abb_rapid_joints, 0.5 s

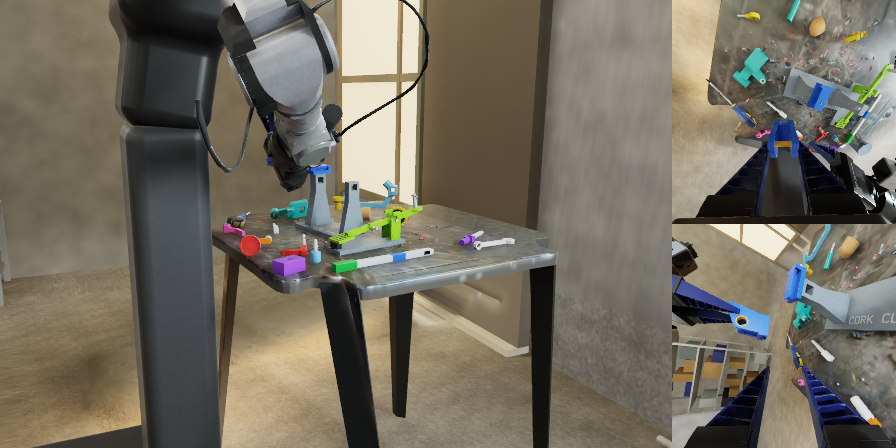R joints -17 -47 64 -113 -92 13 -92, 190 70 145, 21 91 -35, 30 -40 -86, 45. L joints -25 69 -26 -141 70 88 -6, 233 190 213, 8 -17 -98, 50 -85 19, 36. Camera -218 -1180 325, 39 90 -22, 92 -40 0
T_ROB_R: MoveAbsJ [-16.9,-47.4,64.0,-113.1,-91.9,13.1,-92.5], vmax, fine, tool0;
T_ROB_R: g_MoveTo 44.8;
T_ROB_L: MoveAbsJ [-24.5,69.4,-26.1,-141.3,70.3,87.5,-5.9], vmax, fine, tool0;
T_ROB_L: g_MoveTo 36.0;

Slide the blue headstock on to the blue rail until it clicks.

T_ROB_R: MoveAbsJ [-16.7,-47.4,63.8,-113.1,-91.7,13.3,-92.4], vmax, fine, tool0;
T_ROB_L: MoveAbsJ [-50.1,56.8,-44.7,-131.2,72.0,99.3,-2.7], vmax, fine, tool0;
T_ROB_L: g_MoveTo 0.0;
